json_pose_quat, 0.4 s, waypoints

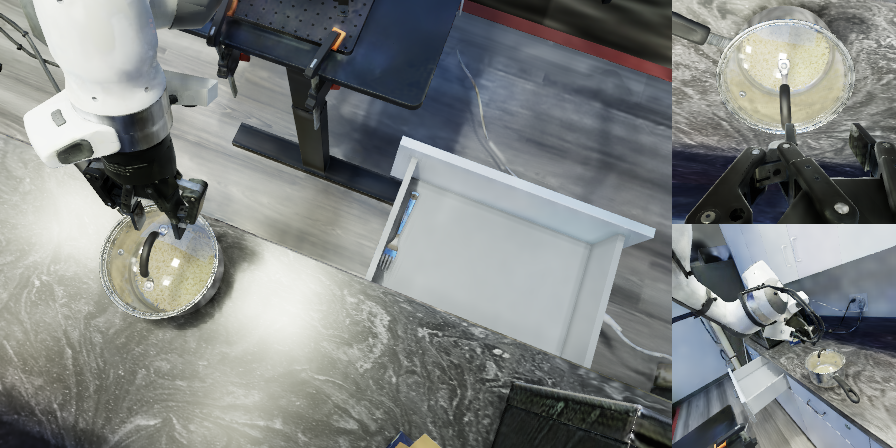R 585 32 206, 40 4 -92, -13 99 -1, 49. Camera 653 296 823, -23 -8 -97, -34 94 0
{"arm": {"position": [0.585, 0.032, 0.206], "rotation": [0.204, -0.064, 0.977, 0.006], "gripper": 0.049}}

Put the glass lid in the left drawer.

{"arm": {"position": [0.598, 0.000, 0.202], "rotation": [0.218, -0.086, 0.972, 0.018]}}
